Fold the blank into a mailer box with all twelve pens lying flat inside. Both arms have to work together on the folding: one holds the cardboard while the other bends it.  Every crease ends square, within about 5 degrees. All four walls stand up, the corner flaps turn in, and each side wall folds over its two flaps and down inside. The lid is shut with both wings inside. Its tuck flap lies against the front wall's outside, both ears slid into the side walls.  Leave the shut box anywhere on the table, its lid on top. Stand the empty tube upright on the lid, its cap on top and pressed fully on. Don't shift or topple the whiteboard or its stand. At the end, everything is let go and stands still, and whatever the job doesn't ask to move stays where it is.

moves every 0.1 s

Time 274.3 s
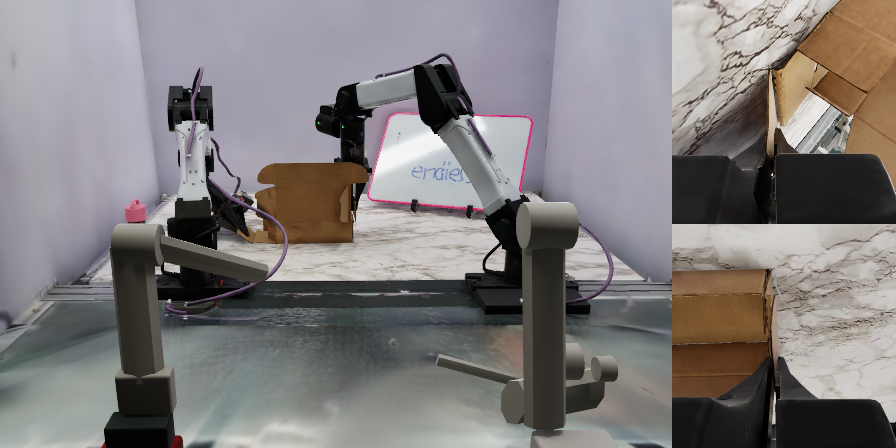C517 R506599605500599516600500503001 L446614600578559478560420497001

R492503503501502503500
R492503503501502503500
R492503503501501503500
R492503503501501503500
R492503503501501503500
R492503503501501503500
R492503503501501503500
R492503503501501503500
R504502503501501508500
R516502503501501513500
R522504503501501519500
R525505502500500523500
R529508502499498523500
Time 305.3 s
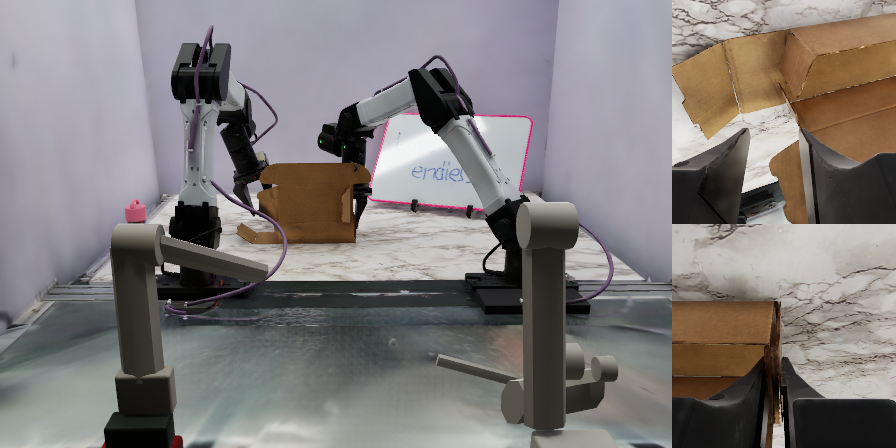C517 R506611606497599517600503504008 L457598601538592508593462497040

R498505500
R498505500
R498505500
R498505500
R498505500
R498505500
R498504500
R498504500 L503498494494500506500
R498505500 L506495488488500512500
R498504500 L508491482483499517500
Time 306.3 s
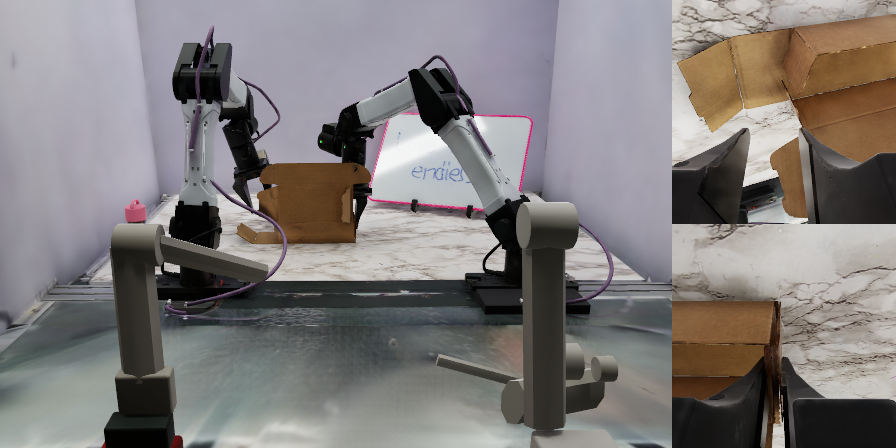C517 R506611606497599517600503504008 L457597602533594505594467497040

R498505500 L510491475479499520500
R498505500 L508490470477498522500
R498505500 L505489469476498523500
R498504500 L508490477480498522500
R498505500 L511491483483499520500
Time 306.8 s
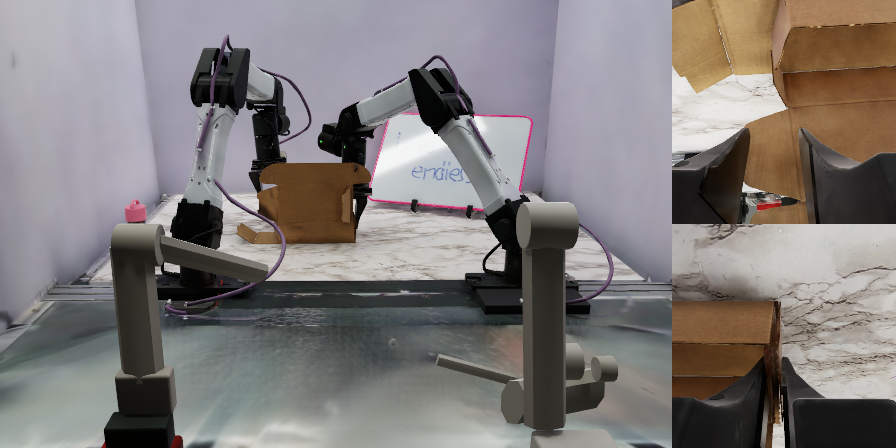C517 R506611606497599517600503504008 L465593599512598487599488499040

R498505500 L511495483489499513500
R498505500 L509497481493499506500
R498504500 L504499479495498502500
R498505499 L501499480497498501500
R498505500 L501498486500499501500
